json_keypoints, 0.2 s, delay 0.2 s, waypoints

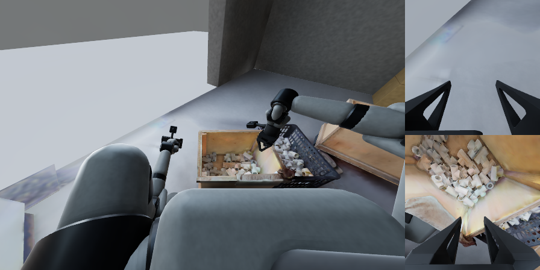R 409 -241 289, -13 2 -99, 68 -72 -10, 45. L 593 272 122, 75 11 -65, -3 -98 -20, 89. Base. Camera 63 60 740, 69 0 -72, 0 -100 0
{"right": {"points": [424.7, -243.2, 407.4, 386.7, -217.7, 291.9, 431.1, -264.8, 285.2]}, "left": {"points": [502.9, 259.0, 199.5, 591.6, 219.1, 110.6, 594.9, 325.9, 132.8]}, "base": [0.0, 0.0, 0.000]}

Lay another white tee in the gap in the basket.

{"right": {"points": [455.4, -174.6, 385.4, 411.6, -156.4, 270.5, 467.4, -188.6, 262.5]}, "left": {"points": [502.3, 259.2, 198.6, 591.1, 219.5, 109.5, 594.2, 326.3, 131.9]}, "base": [0.0, 0.0, 0.001]}
